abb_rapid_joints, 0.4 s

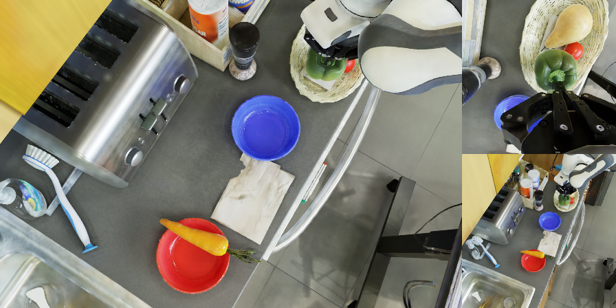R joints -26 7 8 -137 -2 145 -116, 477 -160 130, 1 1 -100, -99 -14 -1, 3. Camera 518 231 843, 8 -20 -98, -93 -38 0
MoveAbsJ [-26.5,7.2,7.7,-137.2,-1.8,145.5,-116.3], vmax, fine, tool0;
g_MoveTo 3.3;

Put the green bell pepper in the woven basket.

MoveAbsJ [-26.5,9.5,7.6,-136.3,-2.1,147.0,-117.0], vmax, fine, tool0;
g_MoveTo 0.4;
